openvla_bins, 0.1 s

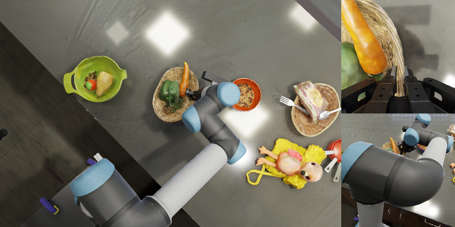R 89 -60 1313, -33 0 95, 89 34 31, 7. Camera 1367, 0 -12 -99

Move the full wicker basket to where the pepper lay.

128 128 128 128 128 128 0
